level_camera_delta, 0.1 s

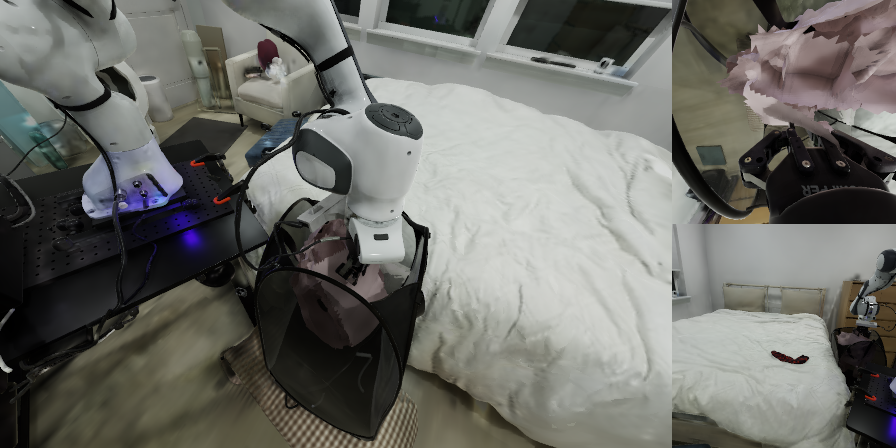R 87 454 264, 2 100 -2, 65 0 76, 27. Camera 637, 7 74 67, 100 -9 0

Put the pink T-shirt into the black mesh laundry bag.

R495538500503497503473
